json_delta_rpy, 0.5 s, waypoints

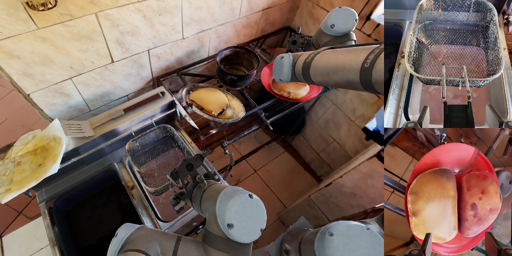R 466 -748 1008, 26 -42 -87, 46 -74 49, 66. L 335 -102 960, 53 1 -85, 6 -100 2, 70. Camera 156 1 1562, 47 -32 -82, -56 -83 0

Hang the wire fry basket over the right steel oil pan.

{"right": {"position": {"x": -0.2, "y": 0.1, "z": -0.3}, "grip": 0.75}, "left": {"position": {"x": -21.3, "y": -0.9, "z": 82.1}, "rotation": {"roll": -0.1, "pitch": -0.1, "yaw": 0.1}, "grip": 0.79}}
